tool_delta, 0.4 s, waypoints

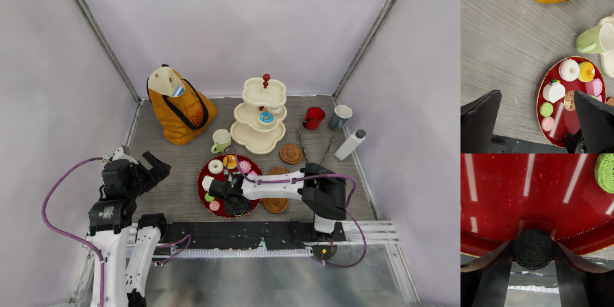R 11 823 201, -1 99 16, 98 -2 20, 45. L -275 636 289, -1 60 80, 80 -47 37, 86. Camera 854, -2 87 50, 100 2 0

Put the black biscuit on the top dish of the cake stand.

R511496448503502501484 L500500500500500500500
